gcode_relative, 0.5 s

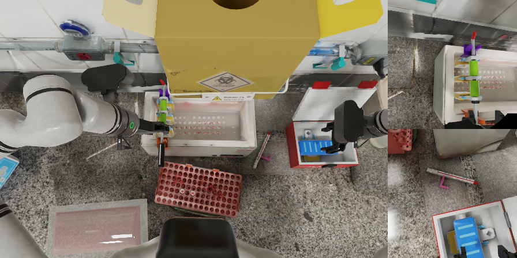R 341 -407 111, 6 14 -99, 99 -15 3, 56. L 328 103 233, 17 -30 -94, 0 -95 30, 39. Camera 149 5 845, 29 0 -96, 1 -100 0

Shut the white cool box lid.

T1 G91 G1 X22.5 Y11.4 Z37.5 A5.4 B-3.6 C-18.5 S61.9
T2 G91 G1 X0.0 Y0.0 Z0.0 A0.0 B0.0 C0.0 S39.8
